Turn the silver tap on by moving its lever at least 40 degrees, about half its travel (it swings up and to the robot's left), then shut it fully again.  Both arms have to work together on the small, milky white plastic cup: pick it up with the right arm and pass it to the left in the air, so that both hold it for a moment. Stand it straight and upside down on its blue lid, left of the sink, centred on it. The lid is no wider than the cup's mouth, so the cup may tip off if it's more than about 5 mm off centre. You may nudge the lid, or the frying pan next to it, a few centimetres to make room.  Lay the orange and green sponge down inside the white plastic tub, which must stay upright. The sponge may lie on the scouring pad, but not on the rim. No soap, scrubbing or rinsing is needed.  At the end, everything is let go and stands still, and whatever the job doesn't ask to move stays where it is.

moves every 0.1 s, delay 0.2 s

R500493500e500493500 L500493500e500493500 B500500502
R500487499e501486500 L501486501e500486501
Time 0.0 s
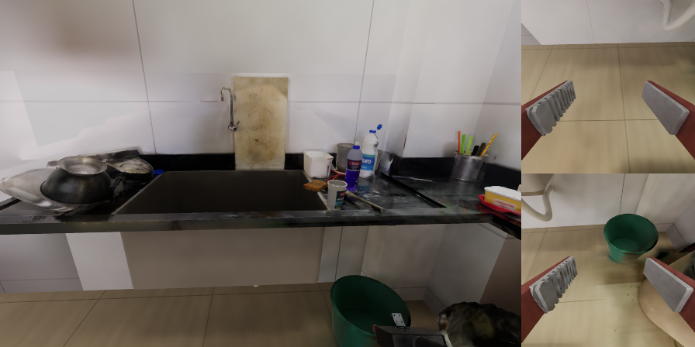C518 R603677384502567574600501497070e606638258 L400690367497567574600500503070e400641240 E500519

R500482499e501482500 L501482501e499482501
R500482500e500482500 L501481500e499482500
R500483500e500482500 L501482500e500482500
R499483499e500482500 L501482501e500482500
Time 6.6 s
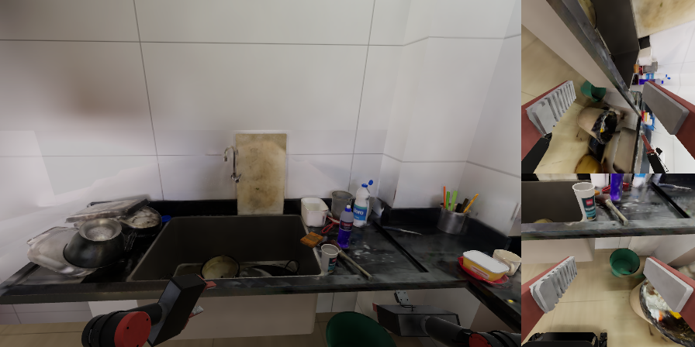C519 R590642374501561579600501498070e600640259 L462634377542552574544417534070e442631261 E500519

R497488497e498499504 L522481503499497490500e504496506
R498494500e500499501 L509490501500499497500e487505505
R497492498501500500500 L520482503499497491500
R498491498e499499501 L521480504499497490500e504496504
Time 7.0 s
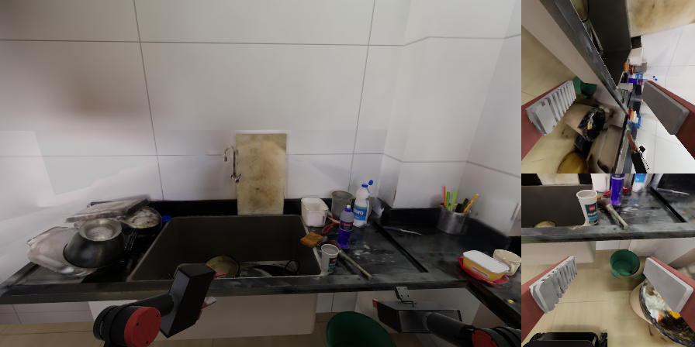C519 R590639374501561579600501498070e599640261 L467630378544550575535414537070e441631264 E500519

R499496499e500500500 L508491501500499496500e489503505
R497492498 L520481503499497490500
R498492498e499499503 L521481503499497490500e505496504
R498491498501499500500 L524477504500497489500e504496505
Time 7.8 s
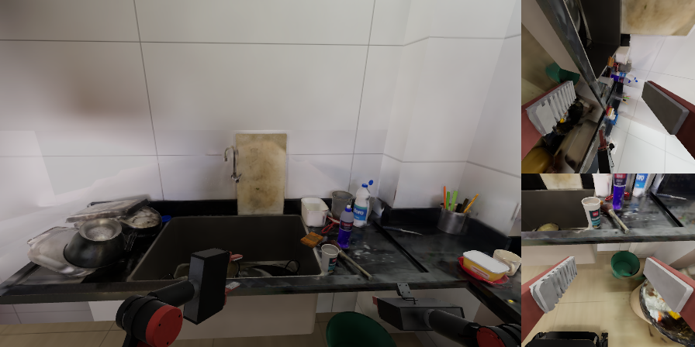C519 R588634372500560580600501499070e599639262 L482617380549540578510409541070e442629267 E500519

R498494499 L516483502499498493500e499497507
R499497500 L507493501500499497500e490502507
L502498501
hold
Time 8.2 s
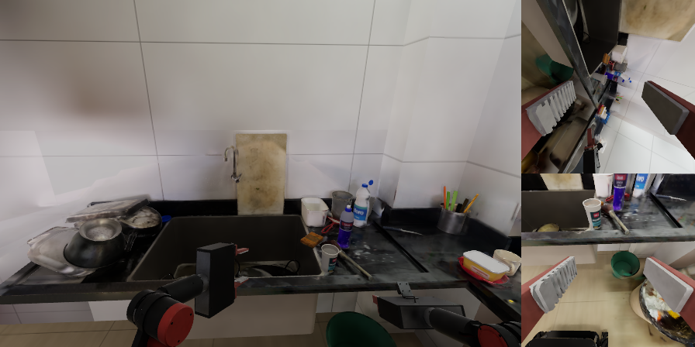C519 R587632372500560580600500499070e598639263 L488610381550536579499409542070e443628268 E500519

hold
hold
E500625
E500625
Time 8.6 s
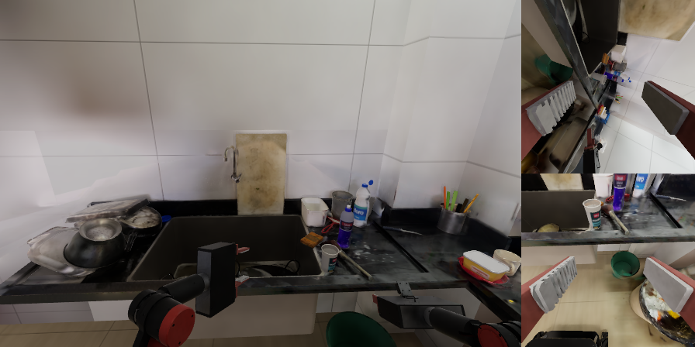C519 R587632372500560580600500499070e598639264 L488611381550536579499409542070e442629269 E500525

E500583
E500524
hold
hold
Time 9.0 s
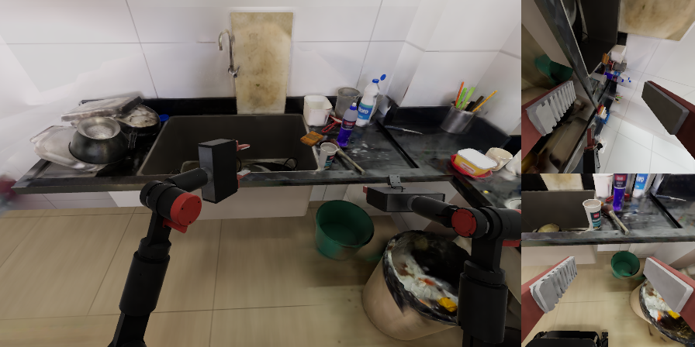C543 R588627371500560580600501500070e600634263 L489606379549536579499409542070e443624267 E500544

B505501501
B509502501
B514503502
B517504503
B518504503
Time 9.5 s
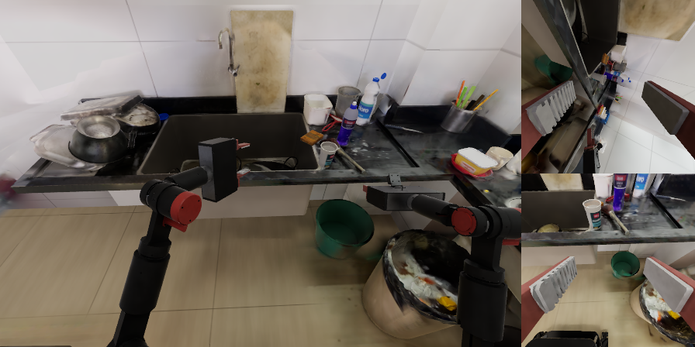C543 R588627372500560580600501500070e599634264 L489606380549536579499409542070e443624267 E500544

B518504503
B518504503
B518504503
B518504504
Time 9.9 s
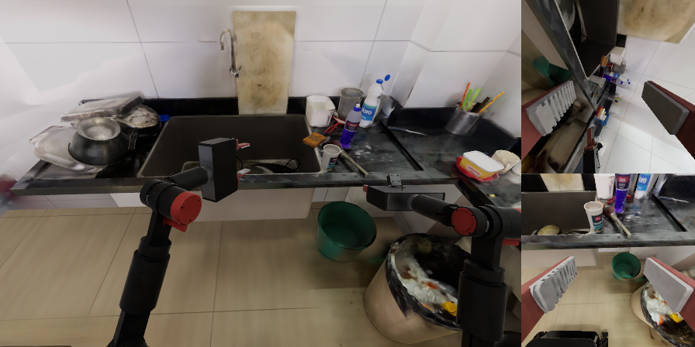C543 R592630371501560580600501498070e602637263 L494608382551536578500409542070e446626270 E500544

B518504504
B518504504
B518504503
B518504503
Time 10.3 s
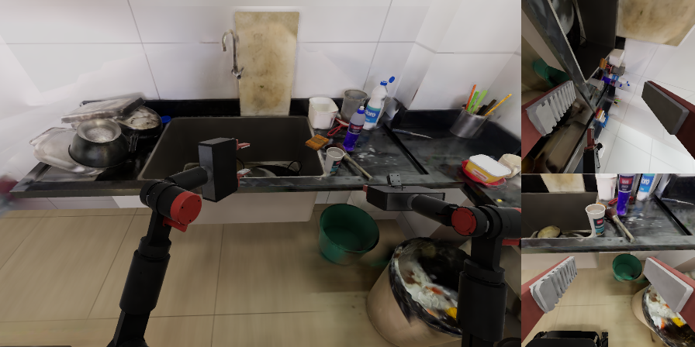C544 R589627368501560580600501498070e599634260 L491605378551536578500409542070e443623267 E500544

B518504503
B518504503
B518504504
B518504504
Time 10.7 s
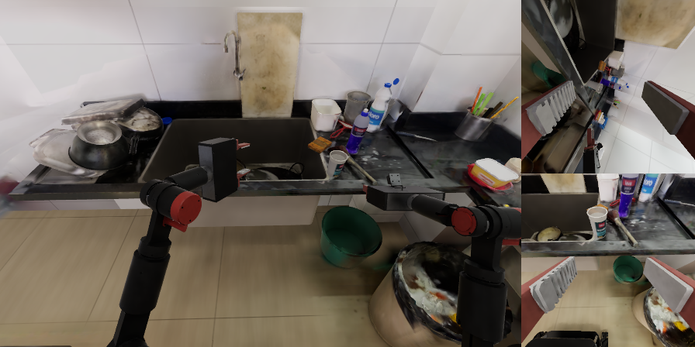C543 R588629370499560580600501501070e601636262 L489608378549536579499409542070e444625265 E500544

B518504504
B518504503
B517505503
B517505503
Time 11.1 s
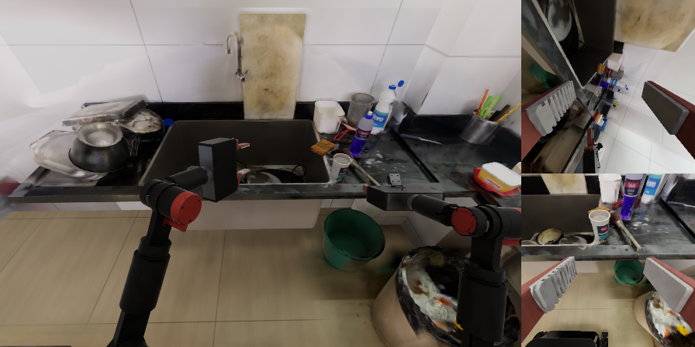C544 R586630367501560580600501499070e597637259 L487609377550536579499409542070e440627265 E500544

B518504503
B518504504
B518504504
B518504504
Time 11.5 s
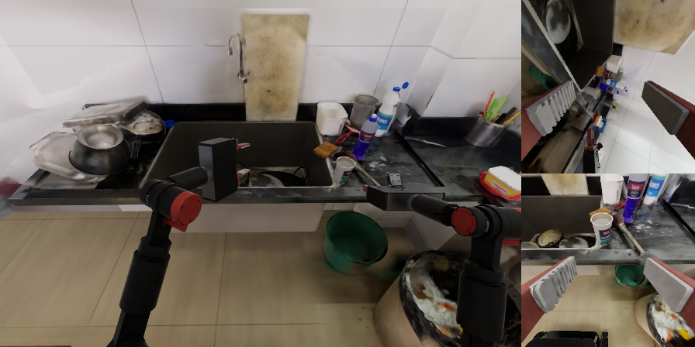C544 R590626372500560580600501500070e601632264 L491604380549536579499409542070e445622268 E500544

B518504503
B518504503
B518504503
B518504503
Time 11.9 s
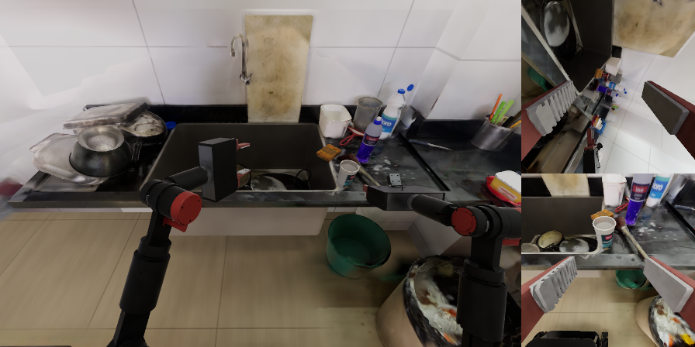C544 R589627370500560580600501500070e600634262 L490606378549536579499409542070e444624265 E500544

B518504503
B518504503
B518504504
B518504504
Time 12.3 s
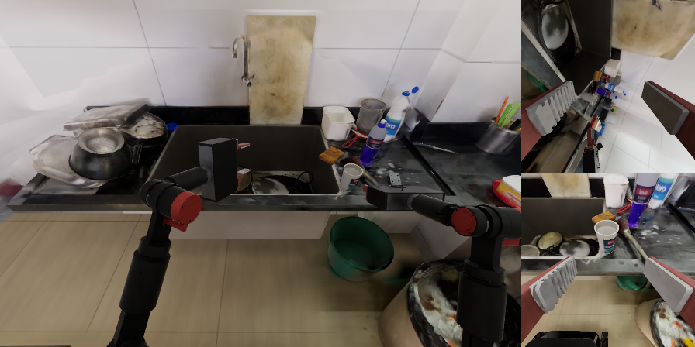C543 R588627371500560580600501499070e599633263 L489605380550536579499409542070e443623268 E500544

B518504504
B518504503
B518504503
B513504503
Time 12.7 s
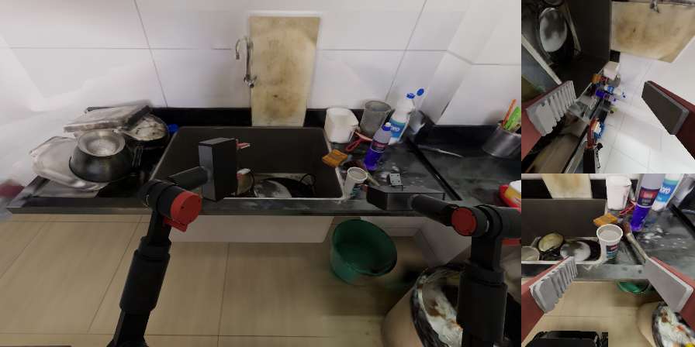C544 R586627372501560580600501499070e596634263 L487606381551536578499409542070e440624269 E500544

B508503502
hold
hold
hold
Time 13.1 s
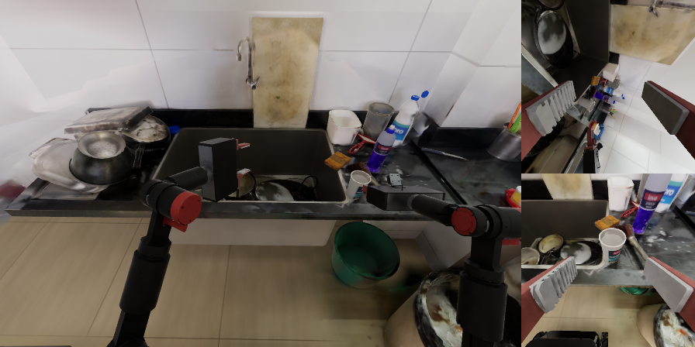C544 R591629368501560580600501499070e601636260 L492608378551536578499409542070e445625266 E500544

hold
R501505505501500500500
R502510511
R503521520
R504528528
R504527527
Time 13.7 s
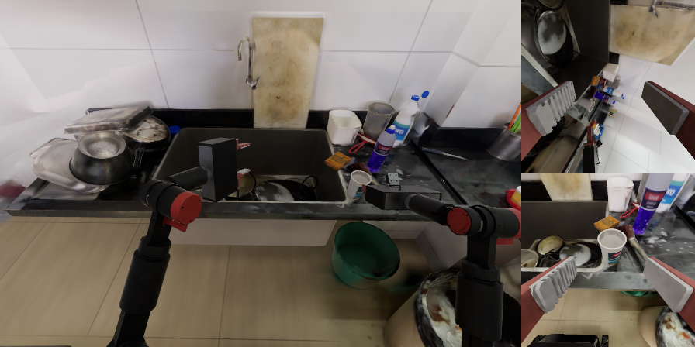C544 R592634373501559581600501498070e601636259 L492608378551536578500409542070e445625266 E500544

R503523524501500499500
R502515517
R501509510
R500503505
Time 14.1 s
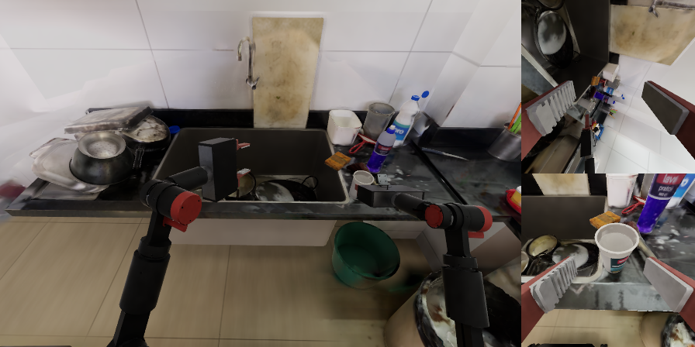C544 R593644383501559581600500498070e601636260 L492608378551536578499409542070e445625266 E500544

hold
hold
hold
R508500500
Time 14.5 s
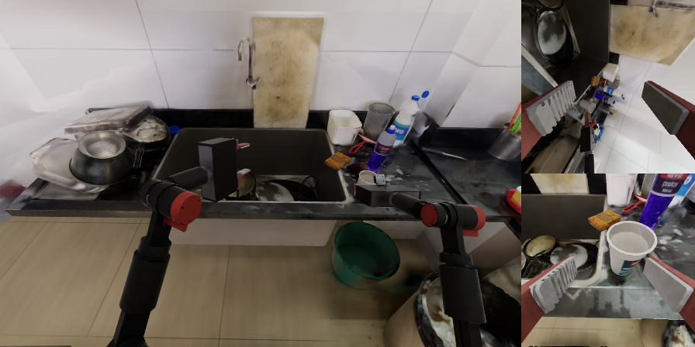C544 R593645384501558581600500498070e602635261 L492608378551536578500409542070e445625266 E500544

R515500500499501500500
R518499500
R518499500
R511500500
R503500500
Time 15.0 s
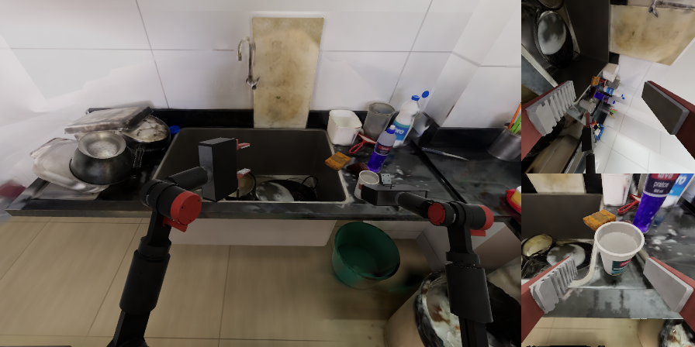C544 R600644384502559581600500498070e604635261 L492608378551536578500409542070e445625266 E500544

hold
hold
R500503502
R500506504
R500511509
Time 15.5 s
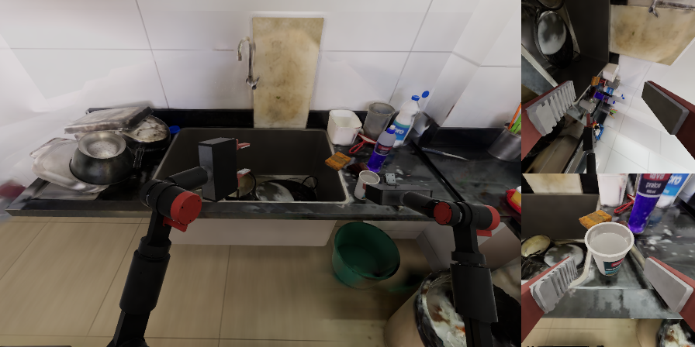C544 R601645384502559581600500497070e606635261 L492608378551536578500409542070e445625266 E500544

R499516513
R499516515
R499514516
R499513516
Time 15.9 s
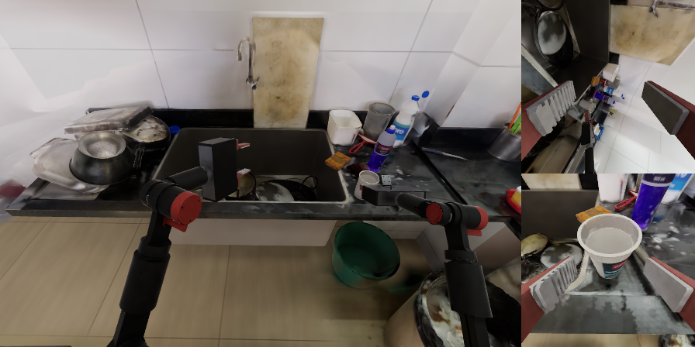C544 R601651389502559581600500497070e605634263 L492608378551536578500409542070e445625266 E500544

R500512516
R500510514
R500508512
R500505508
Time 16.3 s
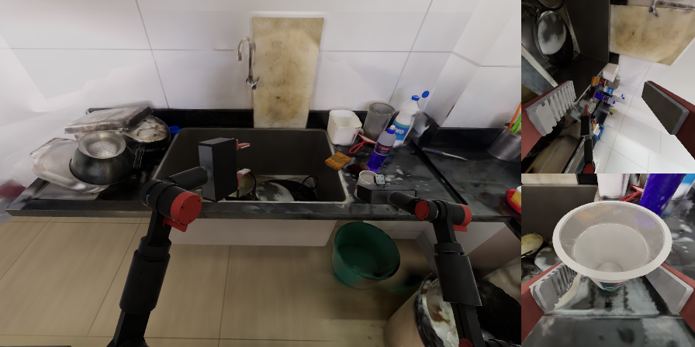C544 R601656396502559581600500497070e604633266 L492607378551536578500409542070e445625266 E500544

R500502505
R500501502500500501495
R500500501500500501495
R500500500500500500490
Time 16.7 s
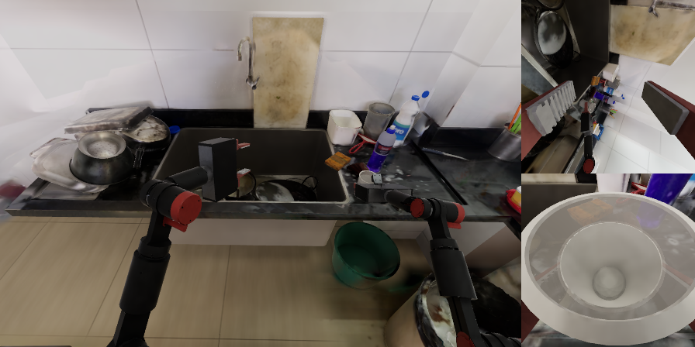C544 R601658398502559581600500497068e604632268 L492607378551536578500409542070e445625266 E500544

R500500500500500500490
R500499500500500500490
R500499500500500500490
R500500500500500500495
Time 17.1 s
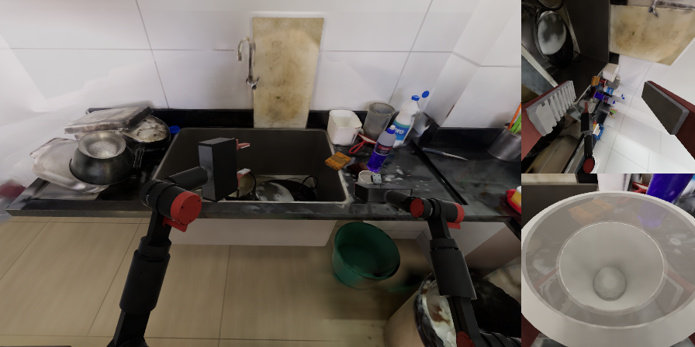C544 R601658398502559581600501498061e604632268 L492607378551536578500409542070e445625266 E500544

R500500500500500500495
R500500500500500500495
R500500500500500500505
hold
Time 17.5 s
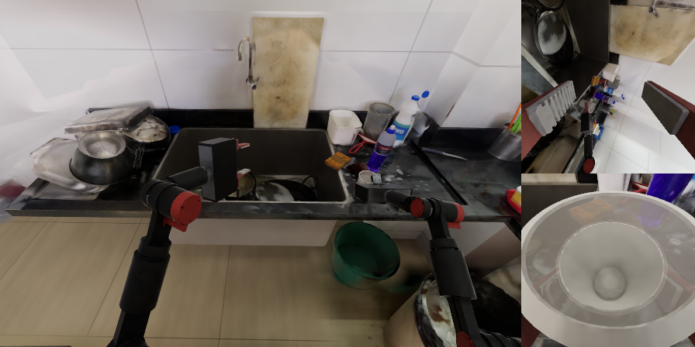C544 R601658398502559581600501498061e604632268 L492607378551536578500409542070e445625266 E500544

hold
R499489500
R498479500
R494462500500500502500 Le487503507
R490450500499500503500 Le484504508
R477457500498502511500
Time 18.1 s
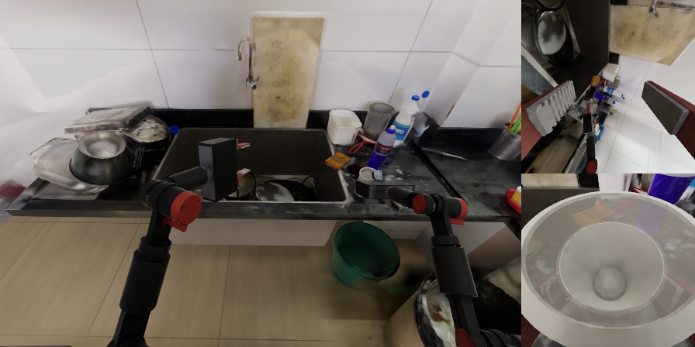C544 R600650398501560580600501498061e603631271 L492608378550536578499409542070e444626266 E500544

R464470498496504519500
R454480497495505523500
R449483498495506525500 Le486503507
R448485497494505526500 Le486503507
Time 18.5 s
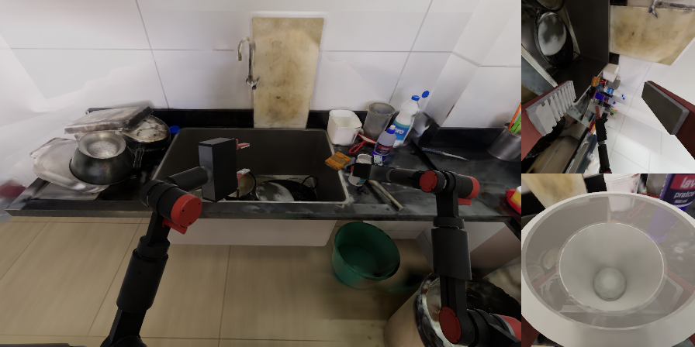C544 R586635397490562578596525492061e595627278 L492608378550536579500409542070e441627268 E500544

R449484497494505526500
R449484497494505526500 L503499500
R448484497495505526500 L504500500
R448484496495505526500 L505500501
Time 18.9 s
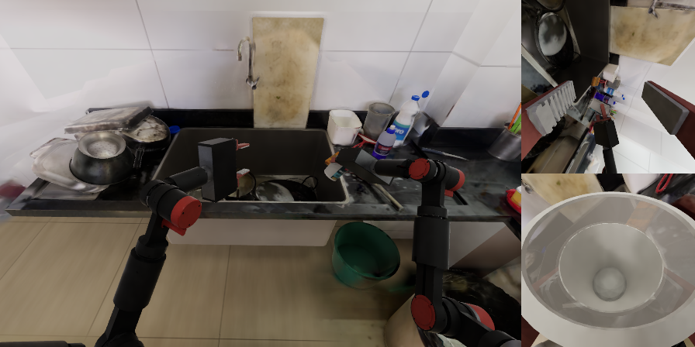C544 R565629396473562574579559480061e582624281 L492608378550536578500409542070e439627269 E500544

R449484496494505526500 L505500501e493500506
R449484497494506526500 L507500501e493500506
R449484497494506526500 L508500501499500500500
R449484497495505526500 L508500501
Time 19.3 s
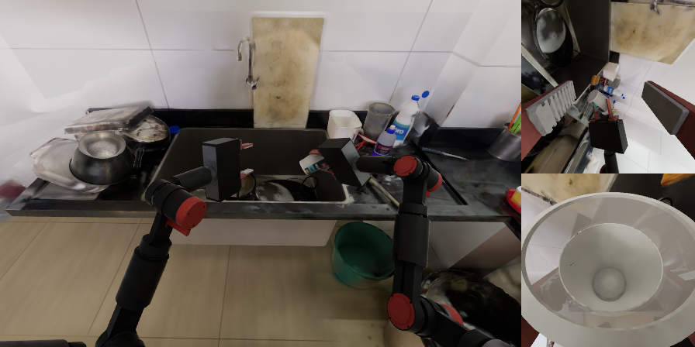C544 R543622395456554572548582469061e569620280 L495608378551536578500409542070e440627270 E500544

R449484496495505526500 L508500501
R456486496495504522500 L508500501
R463488497496504519500 L507500501
R475492498497503513500 L504500501e490501506
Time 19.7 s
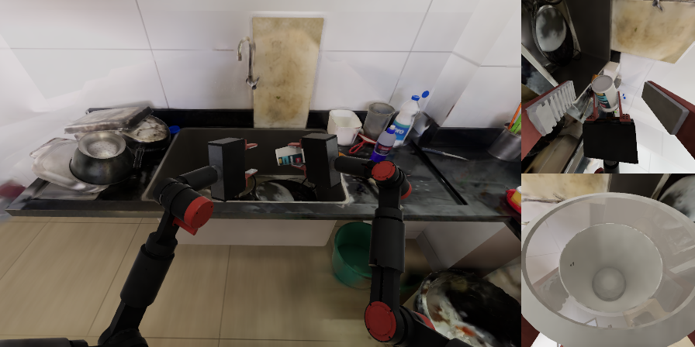C544 R523615393444541572514590460061e557617276 L499608379551537578500410543070e440626271 E500544

R484496498498501508500 L503500501e488502507
R493498500499501503500e501502499 L500500501
Re504503500
hold
